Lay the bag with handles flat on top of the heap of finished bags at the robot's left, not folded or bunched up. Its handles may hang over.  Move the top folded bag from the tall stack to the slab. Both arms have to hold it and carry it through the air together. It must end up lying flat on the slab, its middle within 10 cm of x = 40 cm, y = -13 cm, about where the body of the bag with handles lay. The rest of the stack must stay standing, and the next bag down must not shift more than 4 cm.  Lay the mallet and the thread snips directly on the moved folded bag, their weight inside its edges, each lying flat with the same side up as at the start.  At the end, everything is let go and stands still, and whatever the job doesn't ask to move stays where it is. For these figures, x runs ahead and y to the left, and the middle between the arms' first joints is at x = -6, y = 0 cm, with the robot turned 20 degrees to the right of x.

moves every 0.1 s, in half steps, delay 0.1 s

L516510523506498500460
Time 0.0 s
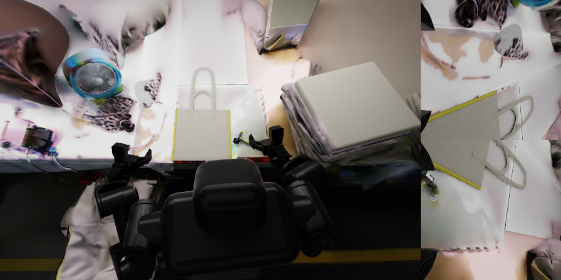C570 R557733347481558579597500524094e592722231 L418736331515560579598500481095e433722211

L533520546510496499460
L546528555510496497460
L546526557512494497471
L546526555512494497487e517508511
L546526555512496497494e503504510
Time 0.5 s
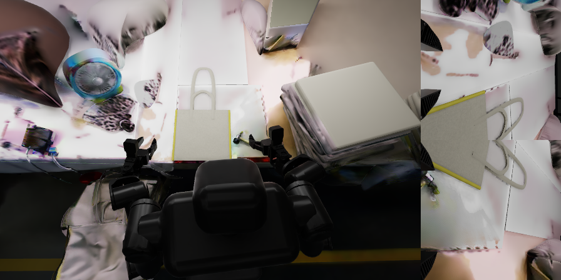C570 R557733347481558579597500524094e592722231 L426741343511552585599501486049e440725214

L542528553510496497500
L546530555510496497500
L544526557512496497500e504508522
L544526555512496497500e492506523
L542530553510496499500
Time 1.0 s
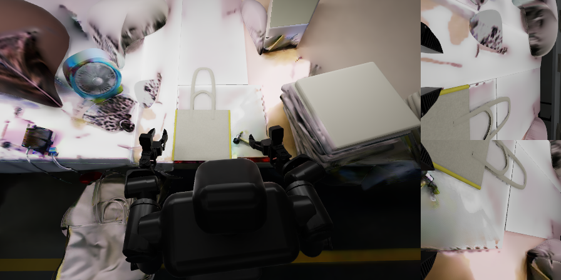C570 R557733347481558579597500524094e592722231 L436747357507542590600501492046e442727218

L546528553510496497500
L528518532506498498500e485502519
L524514528506498500500e471500518
L522514533508496501500
L532518532506498498500
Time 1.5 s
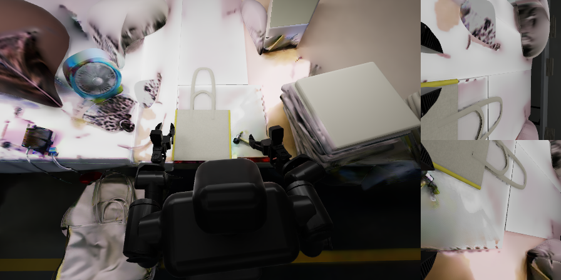C570 R557733347481558579597500524094e592722231 L444752367504535594600501495046e440728224

L522516527504498500500e482502523
L516510523504498500500e467498522
L513508517504500500500
L513506513
L509506511e477498514
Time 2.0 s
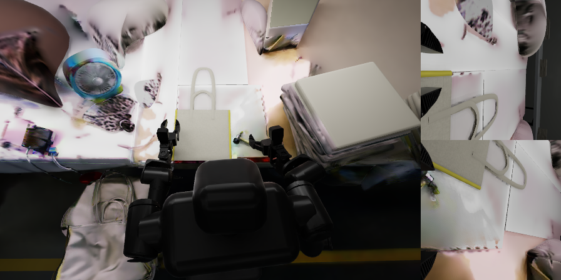C570 R557733347481558579597500524094e592722231 L448754373503531595600500497046e438728229

L507504512502498500500e471496516
L507504512
L511506509502500500500
L507504510
L504504506e485498509
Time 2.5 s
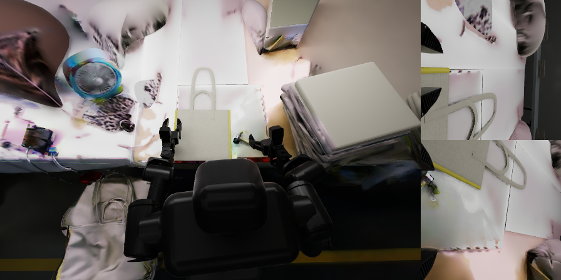C570 R557733347481558579597500524094e592722231 L450756376502530595600499498046e435728232

Le482496505
hold
hold
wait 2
L500520504
L500536506
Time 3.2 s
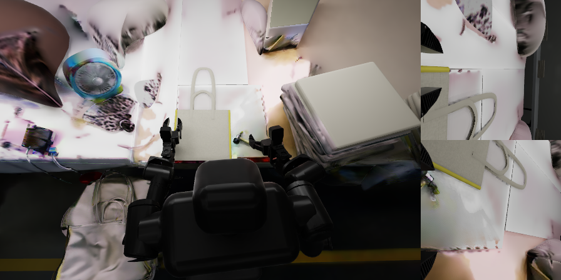C570 R557733347481558579597500524094e592722231 L450756376502529596600499498046e434728233

L502544504
L502534506
L502526504e483496513
L500520504e479496514
L498518504
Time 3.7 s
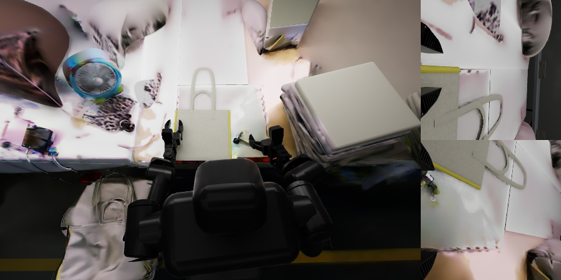C570 R557733347481558579597500524094e592722231 L451764377502529596600499498046e434728235

L502514502
L502510500
L502514500
L502518500e487496509
L502522500500500500500e485496511
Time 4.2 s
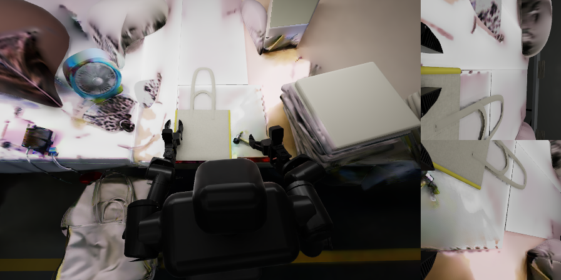C570 R557733347481558579597500524094e592722231 L450766379502528596600499498046e433728237

L502520498
L502516496
L500514494
L500514494
L502514494
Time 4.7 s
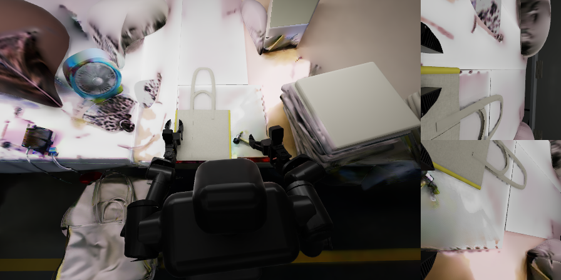C570 R557733347481558579597500524094e592722231 L450767379502527596600499498046e431728238

L500514494
L500512496
L500512496
L500512496
L500512496
L500512496
L500512496
L500512496
L500512496
L500510496
L500510496
L500506496496500502460
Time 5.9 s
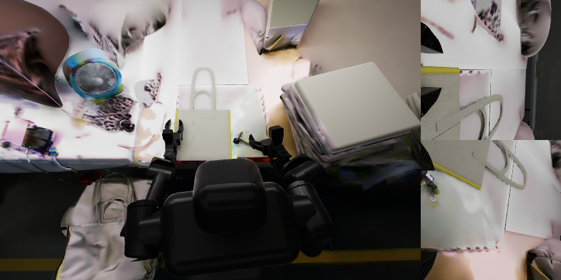C570 R557733347481558579597500524094e592722231 L450767379502527596600499498046e431727238

L500502496496500502460
L496504496496498500463
L486508497498496502481
L494504496498498500492
L496502496498498500492
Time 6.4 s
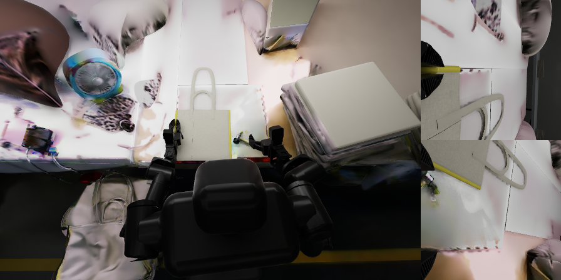C570 R557733347481558579597500524094e592722231 L451766379502528596600500498009e430727238

L496502496498500500492
L496502496
L496502496
L496502496
L496502498
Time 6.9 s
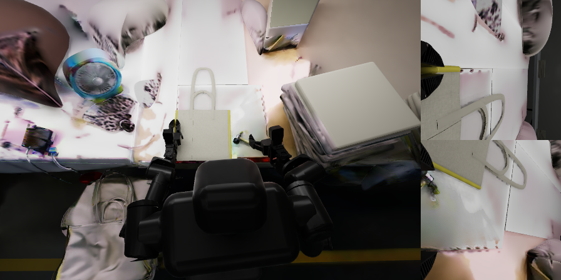C570 R557733347481558579597500524094e592722231 L451766378502529596600500498009e430727238

hold
hold
L491454489503500484492
L484404479506500470492
L481368481512502465492
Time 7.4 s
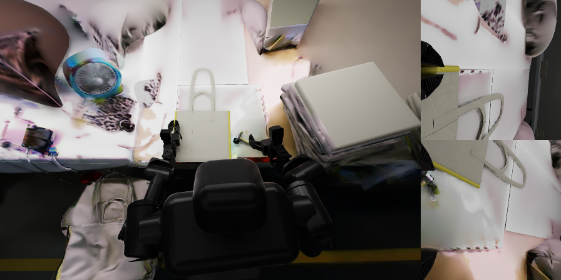C570 R557733347481558579597500524094e592722231 L450763376504530595600492498009e429727235

L483360485514502465492
L479360483514500465492
L479358483516500465492
L473358482516500471492e504496476
L471360482514500475492e507498483
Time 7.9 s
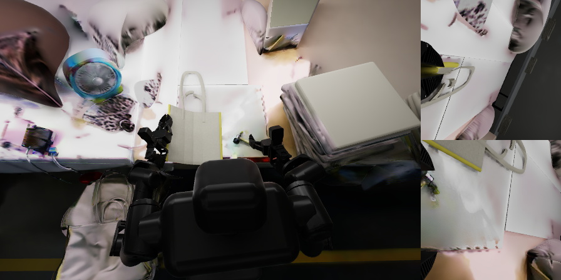C570 R557733347481558579597500524094e592722231 L446733370514521597592460495009e424724226

L467358482513496479492
L461358483513494485492
L461358481514494493492
L457362481514492497492
L454360479514492499492
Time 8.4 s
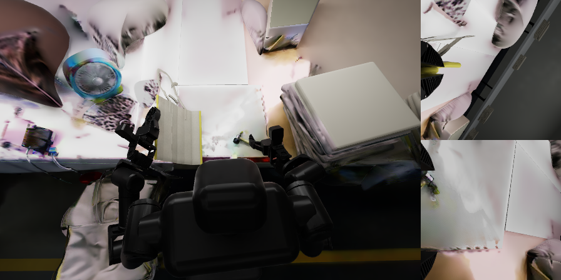C570 R557733347481558579597500524094e592722231 L438704364514513598585447495009e422722224

L452364477514492501492
L444368470514486503492e482496525
L437378462512480503492e485496521
L452408467510482501492
L468440476508488501492
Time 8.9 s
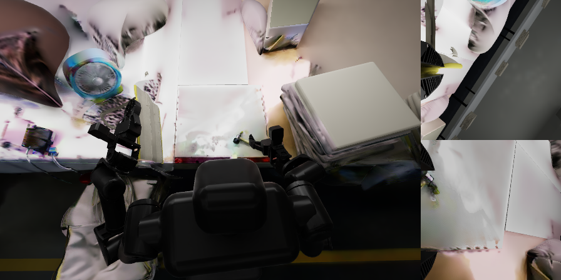C570 R557733347481558579597500524094e592722231 L424678357503508600585448502009e417720228

L487468489506494500492
L496478496506498500492
L500484498
L500484498
L500484498
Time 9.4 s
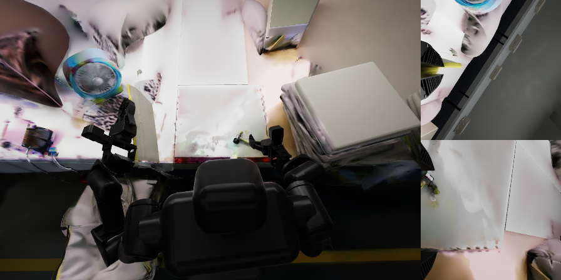C570 R557733347481558579597500524094e592722231 L422674355499507600585448504009e416720228

L500482498
L500486500
L500492500
L500494500
hold
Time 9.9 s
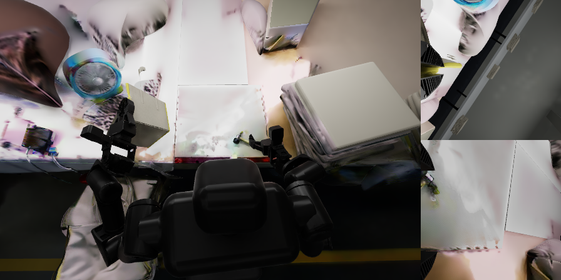C570 R557733347481558579597500524094e592722231 L422672355499505600585448504009e416720228

hold
hold
hold
hold
R500500500500500500460 L477494480500488502492
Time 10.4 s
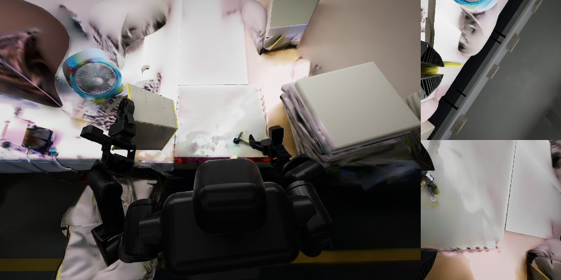C570 R557733347481558579597500524094e592722231 L422672355499505600585448503009e416720228

R500500500500500500460 L453488461500478502492
R500500500500500500460 L445488454500474500492
R502470500504490504460e547482507 L445496454500474500492
R502438502508480505460e575470513 L447502454500474500492
R519454507508488499460 L466506470500482500492
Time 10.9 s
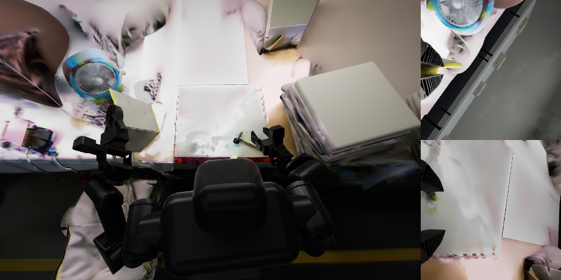C570 R556729346474556579595502530044e596720231 L410670345480504598583448519009e420721222

R513452507510486501462 L468506472500482500492
R504438502510480505476 L457506463498478500492
R510450503508486503490 L466506470498482500492e506490466
R510448505508486503500e556460502 L466504468500482500492e503488462
R504436502510480505500e566450503 L459510461498478500492
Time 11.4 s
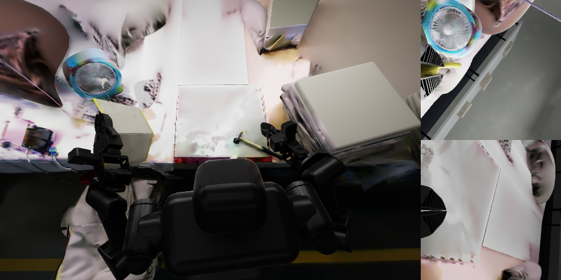C570 R557716347460549578590503544000e608714234 L400670337463504593579448533009e426721215

R512456505508488501500 L468508470498482500492
R508456503506486504500 L466506470500482500492
R504438502508478505500 L455508461500478500492e505484464
R510450505508488501500 L466508470498484498492e491478461
R512450505508490503500 L472514472496484500492
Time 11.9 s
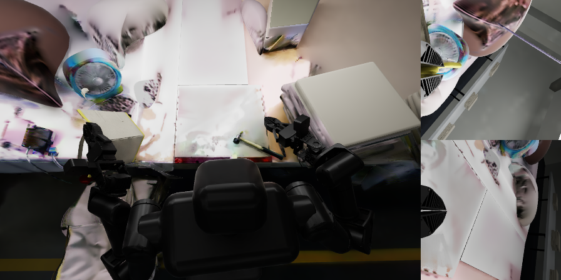C570 R558702347446541573581503558000e619706235 L390671329447504585571447547009e429720209

R512438503509482507500e526474506 L461514463500478500492
R521426509511482509500e529470510 L457518457500476498492e511484463
R519450507508490505500 L472514470498484500492e487474463
R533458508505500508500 L476522472496484500492
R547454509503504514500 L465530462498478500492
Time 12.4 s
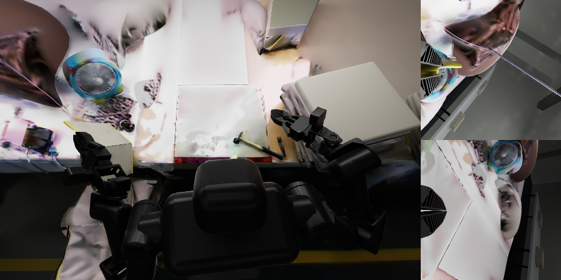C570 R561688348435533568573503568000e623701237 L381673320433503574562448558009e431716201

R557448512503506516500 L461534457498476498492e514484471
R539466509501506510500 L474526474498484498492e484474469
R539482509499510508500 L476534474496484500492
R547486507497516512500 L467544460498478500492
R557486508495520514500 L463552454498474496492e519490479
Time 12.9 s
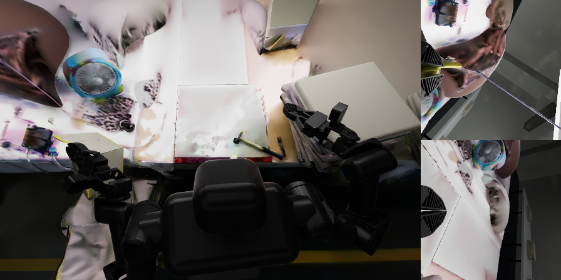C570 R572679350436526572576511564000e623702238 L373679310420503560550448569009e434714196

R555486508495518512500 L465552454498476498492e502484478
R557488510495520512500 L469554456498478500492
R557488510495520512500 L469558454496476498492
R555488508495520512500 L473558452496478496492e505488486
R557488508495520512500 L474562448496480494492e494480476
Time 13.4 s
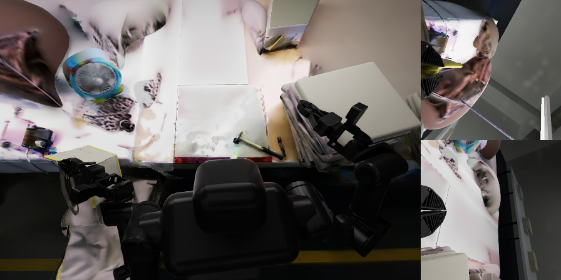C570 R585677352447523581584524548000e621704237 L364688297409502541534447577009e440713193

R557490508495520512500 L476566450494482496492
R557490508495520512500 L482568443494484494492
R555490508495520512500 L488566441493486492492e508468465
R555490508495520512500 L492562438491488493492e493460460
R555490508495518512500 L494550438494492496492
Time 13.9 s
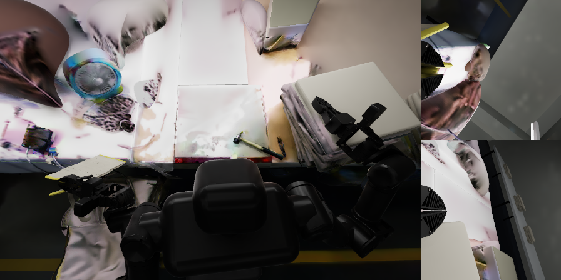C570 R599674354460522589588535531000e622703237 L359699283404504526520446582009e442708187

R555492506495518512500 L493544432496492496492
R557492508495520512500 L493542430496490496492e501456464
R557492508495520512500 L493540432496492498492e487448463
R555490508495520512500 L493542434494496496492
R555490506495520512500 L493542430494496494492
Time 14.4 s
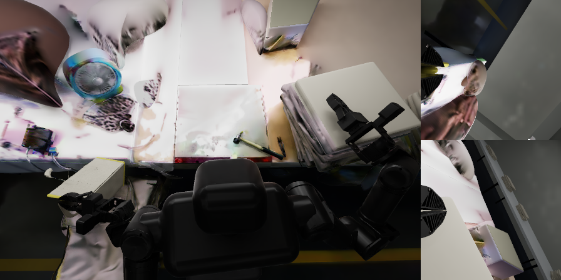C570 R613672356473522594587547514000e623701236 L357708266402506520513446583009e443697178

R555492506495518512500 L491538430496496496492
R555494508493518513500 L491540430496496496492e480448475
R555492508493520511500 L491542430496496496492e464444476
R555494510495518508500 L492544436494498496492
R553496510495518508500 L493548434494498494492
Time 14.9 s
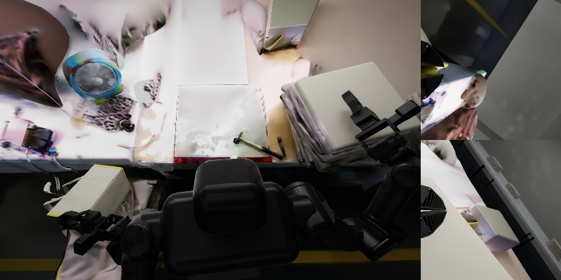C570 R627670358487525596583556496000e626697235 L354716250402509517509446584009e442686172

R553496512493518509500 L493546434494498494492e477462490
R551498512492516505500 L493548434494496496492e466466494
R553500514492516503500 L492550440492498497492
R551502514494516504500 L494554440492498495492
R549502517494516502500 L494552442492498495492
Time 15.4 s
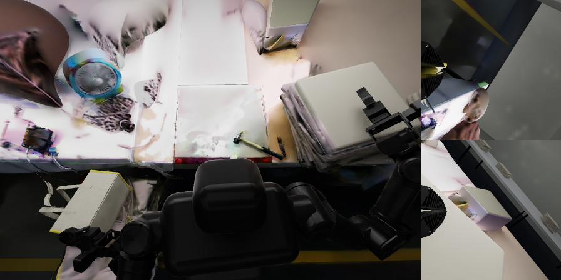C570 R641669361501531595578559480000e630692237 L352727234402513514505448585009e438679170

R551504516492514501500 L494552442492498497492e478490502
R551502518492514501500 L494552442490498497492e478494504
R551506518490516501500 L494556446488500495492
R549506519490514499500 L496558446488498495492
R549506519492512499500 L496556446488498497492
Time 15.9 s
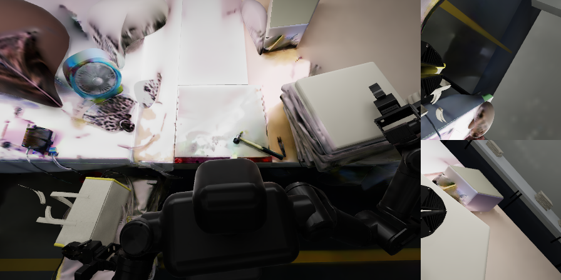C570 R654669366514537592574558465000e634686241 L350740221402517511502454589009e435678171

R553506518492514499500 L495558450488498497492
R551508518490514499500 L497560450486496495492
R551506518492514499500 L497562452486498495492
R551506518492514499500 L497562452484498495492
R551508518490516499500 L499564452484498495492
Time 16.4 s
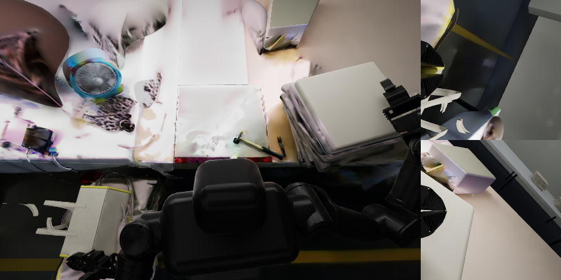C570 R667670370525543587570554453000e637679246 L348754209403521507499463593009e436683172

R551506518490514499500 L499564454484498495492
R551508518492514499500 L501570452482496495492
R553506516492516497500 L501570454482496495492
R551508516490514497500 L507580455481498491492
R549506517492512499500 L519590455479498485492
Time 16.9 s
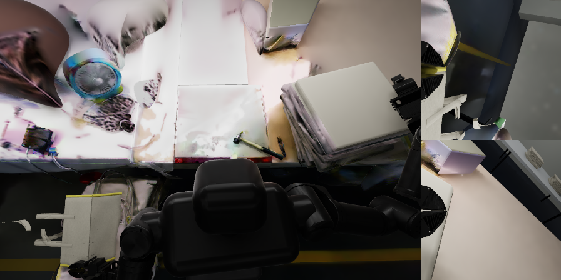C570 R680671375537549579564549440000e640671253 L344765199402520503497475597009e436691176

R545508515492512499500 L527594462481498483492
R537508511494510498500 L530588472483498483492
R529504508494508498500 L506544477488498497492e491524519
R523504506496508500500 L501532480490500499492
R512502505 L501522486494500496492
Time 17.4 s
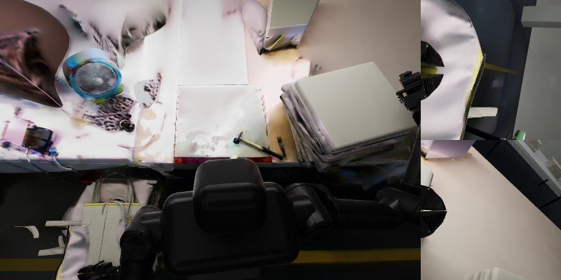C570 R690672378544552573558544432000e641664258 L347781193404527498494488599009e437698180

R510506503496502500500 L503518484494498496492
R512504503 L503518484494498498492
R510502505498502500500 L503518482494498498492
R506504502 L503514484
R504502502498502498500 L503514484496498496492e490500503
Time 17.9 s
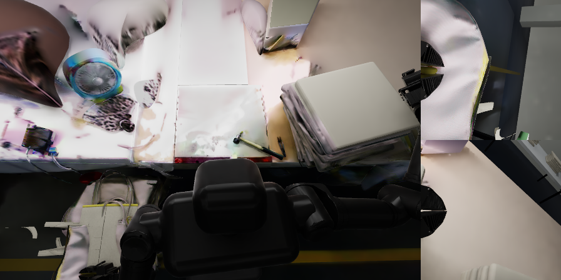C570 R693672379546554571557543430000e641662260 L347785191404527497495490599009e436701183

R508502501 L505516482494498496492e488502505
R510502503498504500500 L505516482494500496492
R510504503 L503518482494498496492
R504504502 L503514482496498496492
L505508486
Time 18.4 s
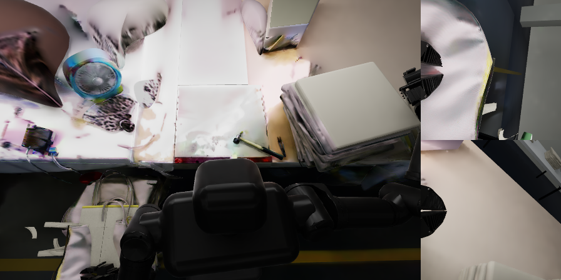C570 R694672380548554569555542428000e641660261 L347787190404528497495493600009e435702184

L505506486
L505506488
L503504488
L503504488
L503504488
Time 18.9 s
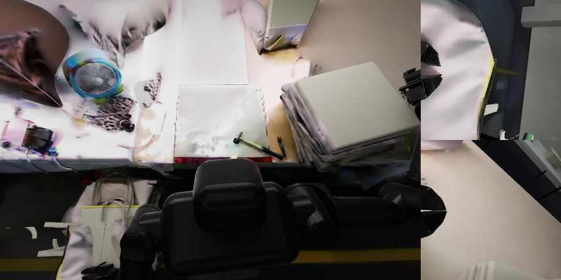C570 R695672380548554569555542428000e641660261 L347787190404529497495493600009e435702184

L503502492
L502502494
hold
hold
hold
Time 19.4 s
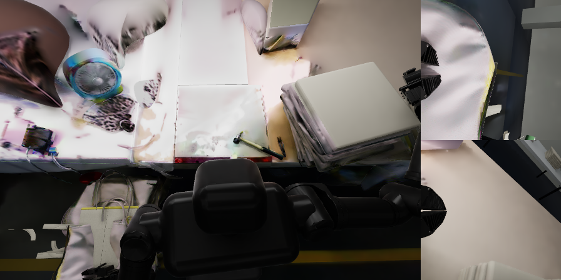C570 R695673380548554569555542428000e641660261 L347788188404529496494494600009e435702184

hold
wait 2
L500490502500500500532
L500480502500500500532
R500502500 L505454518500506504526
R500506500 L510436531502508506510
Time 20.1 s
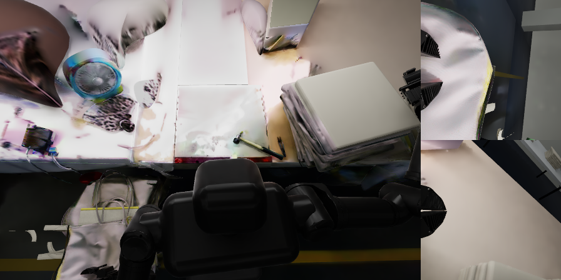C570 R695673380548554569555542428000e641660261 L348785188404529495493494600034e434699182

R498510500 L514432531504510504500
R498508500 L510452523504508502500
R498516502 L516460533504510504500
R498526502 L526458552507514508500e521482484
R498534500 L530456558509516507500e529482482
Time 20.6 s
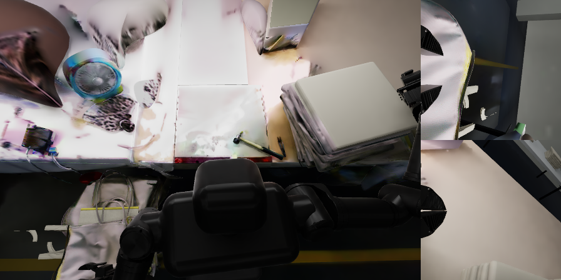C570 R694676380548554569555543428000e641661261 L352772195403526503501492600039e432690177

R498524498 L520466535506510506500
R498522500 L519466539506512506500
R498526500 L526460552509516507500
R496534500 L532456558509516507500
R498524500 L525468540506512506500
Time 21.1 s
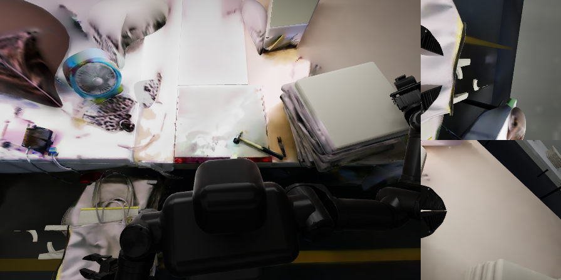C570 R694683380548554569555543428000e641664259 L359763206403520516514487598039e436687174

R498514500 L514478527504508504500e518494493
R498510500 L512480525504508504500e518496495
R486508507 L519468539506510506500
R475502514 L528458554507516508500
R469498516 L532454558509516509500
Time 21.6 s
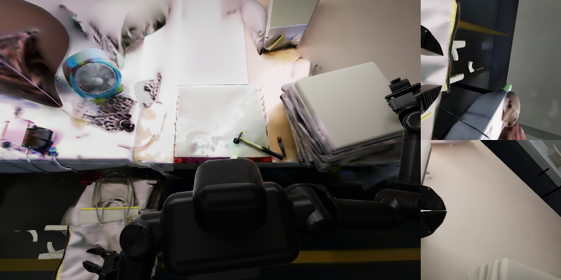C570 R693686380548555569555543428000e641665258 L364756215405515526523484596039e440685172

R471498516 L523466541507510508500
R471500516 L521466541506512506500
R467500516 L528458550509516507500
R461500519 L532454558509516507500
R469500516 L523466542506512506500
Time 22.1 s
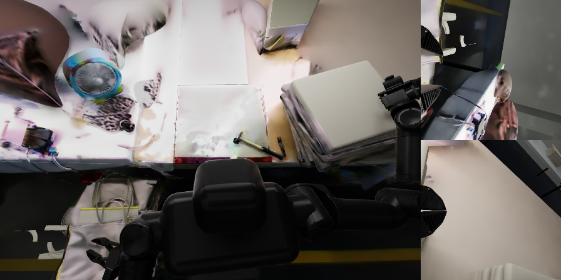C570 R687686383549554568554543428000e641664259 L371747226408508538536481591039e442683171

R467500516 L521466541506512506500
R465502516 L530458552509516507500
R459502519 L534454558509518509500e492494499
R469502514 L523466542507512508500e486496501
R467502514 L523466542506512506500
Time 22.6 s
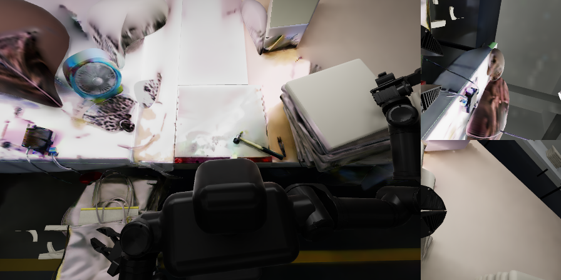C570 R682686386549554568554543428000e641663261 L378739236412501548546479586039e443681170

R465502516 L532458552509516507500
R459502521 L534454556509518507500
R469504514 L523466542506512506500
R469504514 L525464542506512506500
R465504514 L532456552507516508500e480496501
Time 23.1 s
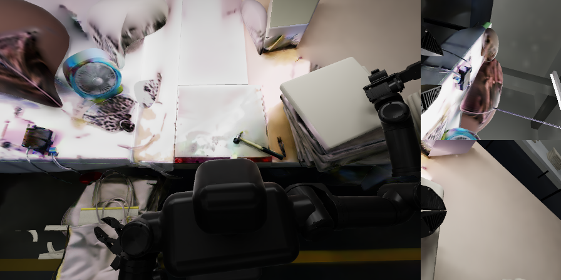C570 R675686390549554569554543428000e641661263 L385731248419494558558478579039e443680170

R459506517 L534452558509518509500e472496502
R469506512 L525466544506514506500
R469506514 L525466542506512506500
R465506516 L532458550509516507500
R459508517 L534452556509518509500
